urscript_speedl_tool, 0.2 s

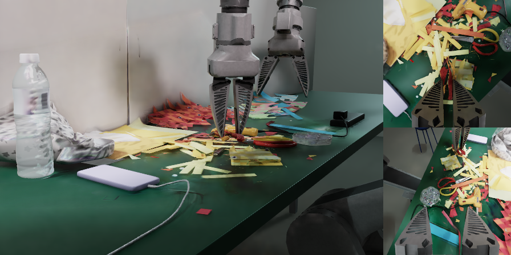R 250 121 1191, -12 93 -36, -95 1 33, 119. L 81 168 895, -1 100 7, 98 0 18, 29. Camera 239, 0 18 98, 100 0 0

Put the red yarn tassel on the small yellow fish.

speedl(in_tool([0.000, 0.000, 0.000, 0.00, 0.00, 0.00]), a=5) # right
rq_move(0) # right
speedl(in_tool([-0.011, 0.078, 0.015, -0.01, 0.00, -0.04]), a=5) # left
rq_move(207) # left
